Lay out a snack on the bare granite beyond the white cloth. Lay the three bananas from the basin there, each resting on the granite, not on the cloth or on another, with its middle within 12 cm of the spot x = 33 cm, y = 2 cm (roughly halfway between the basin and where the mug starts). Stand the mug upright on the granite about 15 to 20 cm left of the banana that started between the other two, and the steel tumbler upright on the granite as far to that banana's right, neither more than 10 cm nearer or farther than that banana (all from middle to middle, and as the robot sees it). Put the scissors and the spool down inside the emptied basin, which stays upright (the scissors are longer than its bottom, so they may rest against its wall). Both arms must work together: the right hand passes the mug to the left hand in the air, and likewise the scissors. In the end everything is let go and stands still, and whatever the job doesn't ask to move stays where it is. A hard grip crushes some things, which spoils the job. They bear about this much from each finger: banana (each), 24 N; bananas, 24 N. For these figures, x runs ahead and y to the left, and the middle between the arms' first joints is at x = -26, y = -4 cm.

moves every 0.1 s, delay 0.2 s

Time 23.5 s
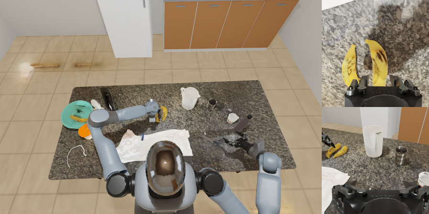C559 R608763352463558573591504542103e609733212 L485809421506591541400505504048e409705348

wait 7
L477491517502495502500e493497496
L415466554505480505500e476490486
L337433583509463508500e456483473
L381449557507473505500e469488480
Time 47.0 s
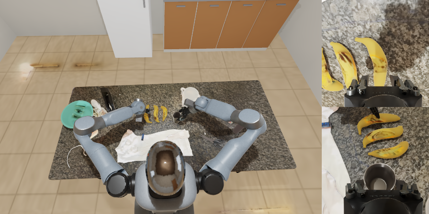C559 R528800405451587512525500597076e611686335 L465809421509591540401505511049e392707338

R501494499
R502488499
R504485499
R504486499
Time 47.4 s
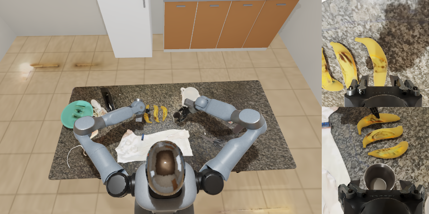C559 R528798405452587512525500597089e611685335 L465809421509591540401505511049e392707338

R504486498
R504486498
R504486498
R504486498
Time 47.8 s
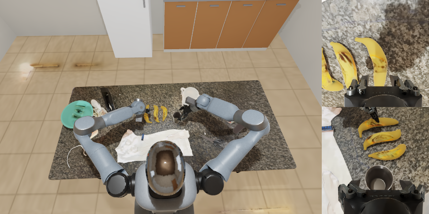C559 R530793405452587513525500597089e613682332 L465809421509591540401505511049e392707338

R503492499
R501498500
hold
hold
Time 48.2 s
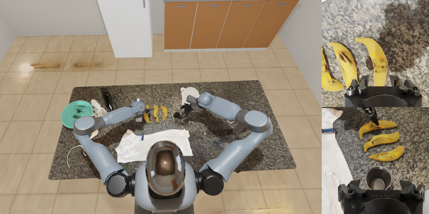C559 R531789404452587513525500597089e614681330 L465809421509591540401505511049e392707338

R545513506497504494500e505501494
R630533509492513483500e514504484
R607525510495513486500e513503486
R584515503496511490500e509503489
R541505498497504494500e503500495
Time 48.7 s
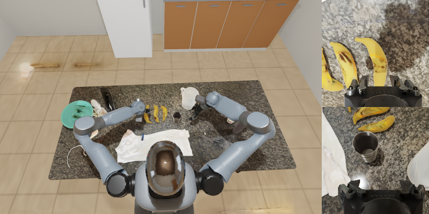C559 R559797407465593511534501594089e617681327 L465809421509591540401505511049e392707338

R523503501499503497500
R499499501
R499499501
hold
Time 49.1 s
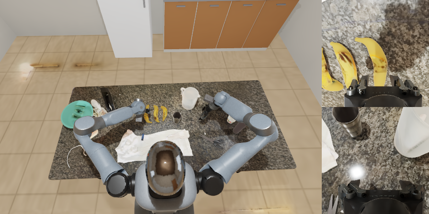C559 R575800407473596510540502592089e619682325 L465809421509591540401505511049e392707338

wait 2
R518503500499500496500e498499502
R564510497494500485500e493497508
R617508493488500474500e486495516
R644493490485503467500e482494520
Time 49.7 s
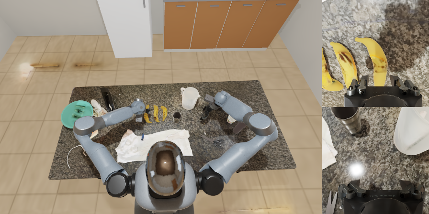C559 R582801407479597508539501592089e618681326 L465809421509591540401505511049e392707338

R635476488487505468500e483495517
R589473491492504479500e488496511
R537486497497503491500e495498505
R508497500
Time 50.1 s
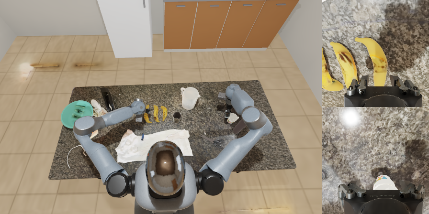C559 R633797404521597490541501591089e611679332 L465809421509591540401505511049e392707338

hold
hold
hold
R502505499
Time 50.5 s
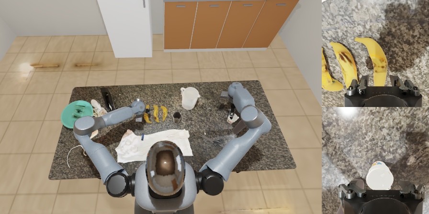C559 R638795404525596488543500590089e610679333 L465809421509591540401505511049e392707338

R504509499
R505511499
R505511499
R504511499
R503512499
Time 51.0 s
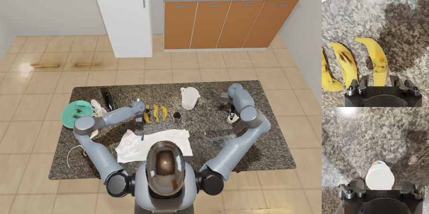C559 R640798403526596488543500590089e610681334 L465809421509591540401505511049e392707338

R503512499
R503512499
R503511499
R502510499
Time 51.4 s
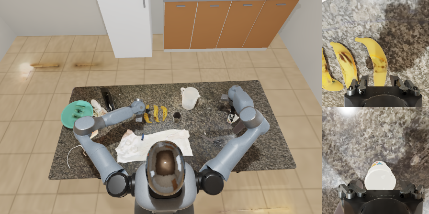C559 R641803402526596488543500590089e611684335 L465809421509591540401505511049e392707338

R502507500
R501503500500500501460
R500500501501500501460
R500500501501500500460e497496502
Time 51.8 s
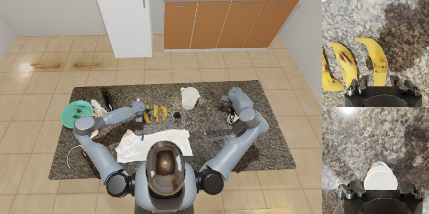C559 R642806402526596488543500590083e611686335 L465809421509591540401505511049e392707338

R500500500500500500460e496496503
R500494500500500500460
R500488500500500500460
R501484501
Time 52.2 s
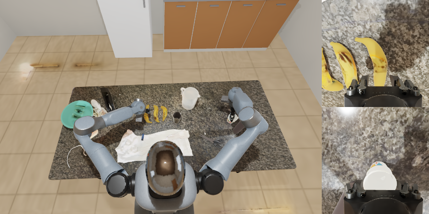C559 R642806402525596488543501590071e611684335 L465809421509591540401505511049e392707338

R501483503
R501483502
R501483502
R501489502
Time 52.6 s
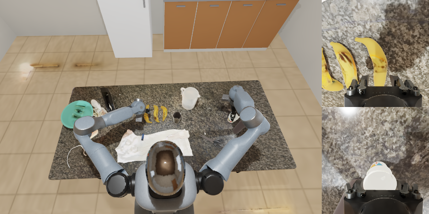C559 R642800401525596487543501590071e611682334 L465809421509591540401505511049e392707338

R501495502
R501497501
R501497501
R501497501
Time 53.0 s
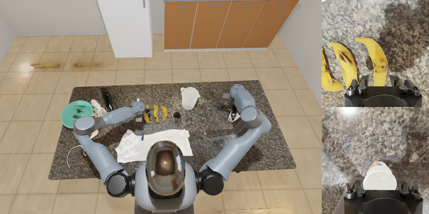C559 R642798402525596488543501590071e611680333 L465809421509591540401505511049e392707338

R501497502
R500498502
hold
hold
hold
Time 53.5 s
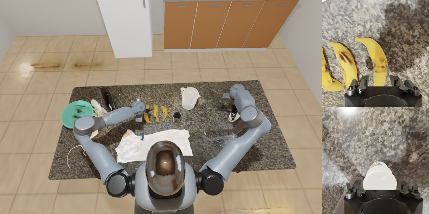C559 R642797402525596488542500591071e610680333 L465809421509591540401505511049e392707338

hold
R501500501e501500499
R503499502501496499490e501499498
R506499503501492497490e501497497
R507498504500489495490e500495497
R507496507500485493490e500494496
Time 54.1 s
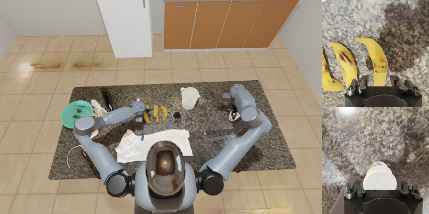C559 R643797403528596491537498593071e611679333 L465809421509591540401505511049e392707338

R506495510501481493490e501492494
R502494513501477493490e501491493
R499493515501475492490e501490492
R492493518500472493490e501490492
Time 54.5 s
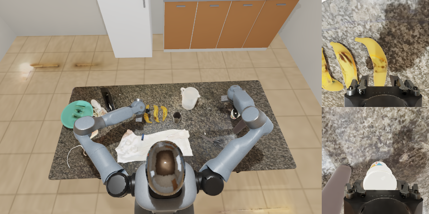C559 R646795408538592500514494599071e611677331 L465809421509591540401505511049e392707338

R484494519500470494490e501489491
R476494519500468494490e501488490
R467496516499466495490e502488489
R457497512498464496490e502488488
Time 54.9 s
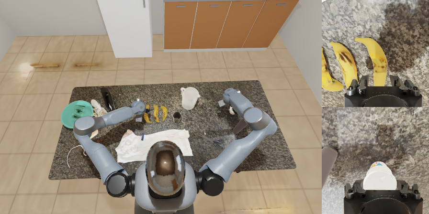C559 R642791416544587520470493595071e611672328 L465809421509591540401505511049e392707338

R449499507497463497490e502488487
R442502499496463498490e502488487
R437504490495463499490e501488487
R434506480493464499490e501489486
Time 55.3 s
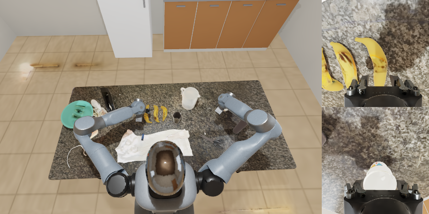C559 R621789421531586541420500560071e612667322 L465809421509591540401505511049e392707338

R435507471492464499490e502490486
R436507463492465499490e502490485
R441508455491467499490e502490486
R446508449490468499490e501491486
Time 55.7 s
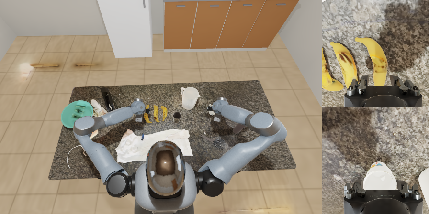C559 R598791412512589544402506516071e612662318 L465809421509591540401505511049e392707338

R454507446490471498490e502492486
R461506445490473498490e502493487
R467505445490475498490e501494488
R475504448491478497490e501495489
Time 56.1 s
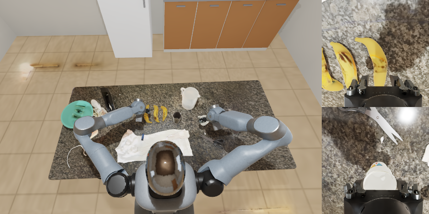C559 R576795387497595530407508465071e613658311 L465809421509591540401505511049e392707338

R481503452492481497490e501496490
R486502458493483497490e501496491
R490502464494486497490e501497493
R492501471496489498490e501498494
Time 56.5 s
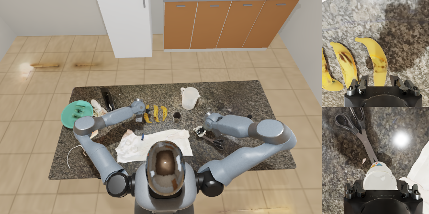C559 R570796369495598519420507441071e614656308 L465809421509591540401505511049e392707338

R495500479497492498490e501499495
R497500487498496499490e501500498
R497500496e501500499
hold
